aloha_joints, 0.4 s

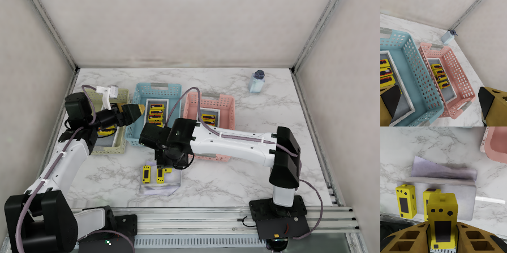R joints 68 109 98 -66 1 69, 161 77 140, 10 19 -98, -3 -98 -20, 25. L joints 2 74 45 2 56 -19, 341 165 235, 50 -83 -24, -56 -52 64, 82. Camera -118 41 856, 50 -7 -86, -11 -99 1
[0.028, 1.286, 0.790, 0.035, 0.981, -0.328, 0.88, 1.194, 1.906, 1.709, -1.156, 0.014, 1.197, 0.26]

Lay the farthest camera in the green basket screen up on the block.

[0.046, 1.259, 0.757, 0.086, 0.978, -0.314, 0.88, 1.194, 1.947, 1.715, -1.246, -0.006, 1.222, 0.19]
